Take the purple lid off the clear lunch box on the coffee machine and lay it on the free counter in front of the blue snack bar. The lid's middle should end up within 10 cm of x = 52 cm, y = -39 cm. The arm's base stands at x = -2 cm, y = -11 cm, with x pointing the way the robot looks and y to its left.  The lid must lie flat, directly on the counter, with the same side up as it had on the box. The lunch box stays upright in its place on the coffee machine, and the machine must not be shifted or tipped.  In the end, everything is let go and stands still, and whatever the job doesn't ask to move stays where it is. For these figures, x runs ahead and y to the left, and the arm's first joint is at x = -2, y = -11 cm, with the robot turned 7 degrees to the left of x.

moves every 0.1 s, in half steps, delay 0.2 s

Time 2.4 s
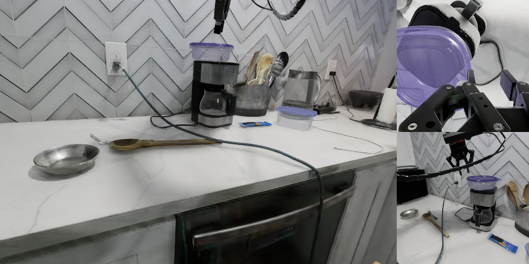C518 R515474451492595529476526406037e558443322

R478490533500486500500
R480490527500488500500
R481490525500488500500
R485492519498490501500
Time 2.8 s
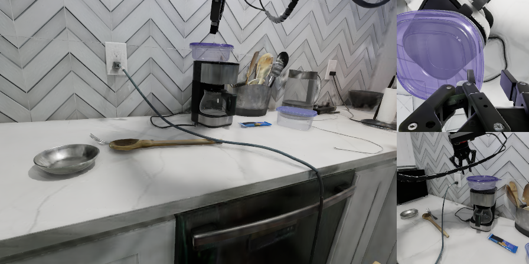C518 R512473456491595529482527406037e555447328

R486492518498490501500
R486494518499490503500
R486494518501492502500
R488496512499494503500
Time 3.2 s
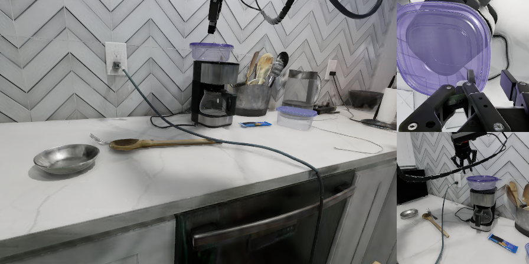C518 R511473458491595529485528405037e554450332

R493494508498494501500
R494494505
R495494503
R495494503
